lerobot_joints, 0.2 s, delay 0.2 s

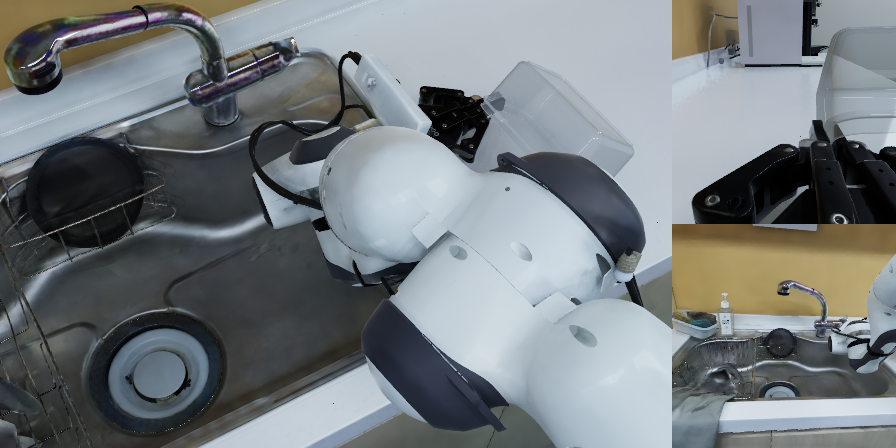R joints 23 56 -26 -89 -69 101 -41, 656 -236 350, -3 -100 1, -100 3 -1, 6. Camera 91 341 1153, 50 -30 -81, -51 -86 0
{"j1.pos": 22.8, "j2.pos": 56.1, "j3.pos": -25.7, "j4.pos": -88.5, "j5.pos": -68.7, "j6.pos": 101.2, "j7.pos": -41.2, "grip.pos": 7}

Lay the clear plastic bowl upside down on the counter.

{"j1.pos": 22.0, "j2.pos": 57.8, "j3.pos": -25.7, "j4.pos": -86.3, "j5.pos": -68.0, "j6.pos": 101.4, "j7.pos": -42.6, "grip.pos": 0}
